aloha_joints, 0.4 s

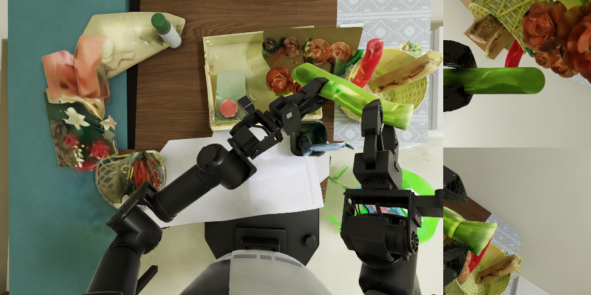R joints 26 -21 13 -157 -59 3 -72, 382 -249 378, 84 -27 -47, -53 -57 -63, 67. L joints -21 19 -54 -97 152 -5 9, 469 -177 272, 57 -81 -16, 57 25 78, 16. Camera 303 -6 934, 2 15 -99, 0 -99 -15
[-0.370, 0.326, -0.935, -1.691, 2.654, -0.095, 0.165, 0.17, 0.451, -0.369, 0.229, -2.734, -1.032, 0.058, -1.259, 0.72]

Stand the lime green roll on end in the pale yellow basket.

[-0.365, 0.248, -0.940, -1.641, 2.647, -0.118, 0.109, 0.09, 0.461, -0.327, 0.269, -2.745, -0.993, 0.029, -1.264, 0.76]
